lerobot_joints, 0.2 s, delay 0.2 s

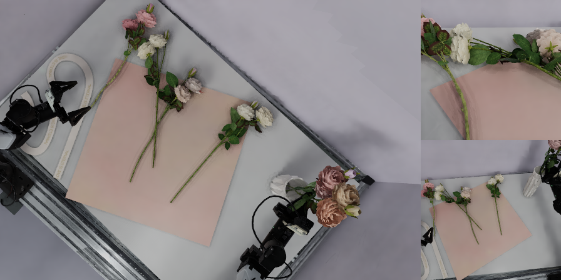R joints 1 115 69 55 -5 9, 585 -366 281, 98 12 15, -14 98 14, 2. L joints 3 95 15 66 24 -4, 366 355 110, 91 -34 -24, -32 -94 12, 95. Camera 460 -122 1350, 6 5 -100, 66 -75 0
{"right_j1.pos": 1.0, "right_j2.pos": 115.3, "right_j3.pos": 69.4, "right_j4.pos": 55.1, "right_j5.pos": -4.8, "right_j6.pos": 8.9, "right_grip.pos": 2, "left_j1.pos": 3.1, "left_j2.pos": 94.6, "left_j3.pos": 14.8, "left_j4.pos": 65.6, "left_j5.pos": 23.6, "left_j6.pos": -3.9, "left_grip.pos": 100}

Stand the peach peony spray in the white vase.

{"right_j1.pos": 0.9, "right_j2.pos": 114.8, "right_j3.pos": 69.1, "right_j4.pos": 55.0, "right_j5.pos": -5.2, "right_j6.pos": 9.0, "right_grip.pos": 34, "left_j1.pos": 3.1, "left_j2.pos": 94.6, "left_j3.pos": 14.8, "left_j4.pos": 65.6, "left_j5.pos": 23.6, "left_j6.pos": -3.9, "left_grip.pos": 100}
